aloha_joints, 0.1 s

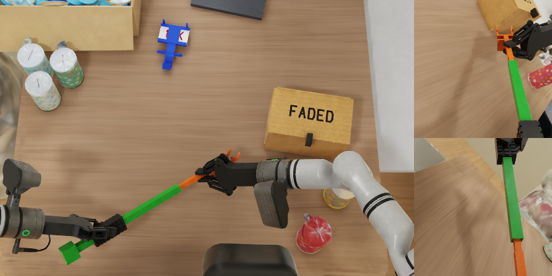R joints 32 112 -115 -56 -75 -51 36, 346 64 102, 12 87 -48, 68 28 67, 10. L joints -5 -67 112 65 51 83 -123, 219 249 158, 5 -81 -59, -47 -54 70, 23. Camera -6 51 1324, 34 0 -94, 1 -100 0
[-0.080, -1.174, 1.953, 1.137, 0.893, 1.449, -2.151, 0.37, 0.554, 1.953, -2.003, -0.970, -1.309, -0.893, 0.632, 0.16]

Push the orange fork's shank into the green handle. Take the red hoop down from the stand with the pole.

[-0.080, -1.174, 1.952, 1.136, 0.892, 1.449, -2.149, 0.00, 0.551, 1.942, -2.043, -1.012, -1.306, -0.854, 0.663, 0.00]
